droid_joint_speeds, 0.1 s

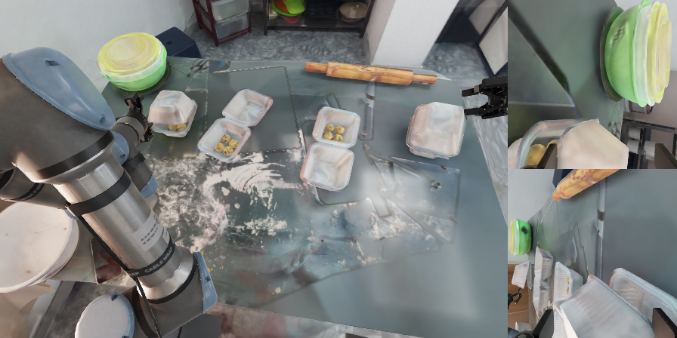R joints -113 -148 -43 -103 146 -34, 748 -500 142, 11 86 -51, 2 -51 -86, 88. L joints -50 -118 -134 41 71 -80, 597 488 134, 83 27 -48, 46 15 88, 87. Camera 65 -25 781, 49 15 -86, 19 -98 -6

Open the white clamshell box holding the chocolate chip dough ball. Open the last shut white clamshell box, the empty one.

[0.01, 0.17, -0.17, 0.00, -0.09, -0.36, 0.00, -0.19, 0.19, 0.23, -0.57, 0.25, 0.09, 0.00]
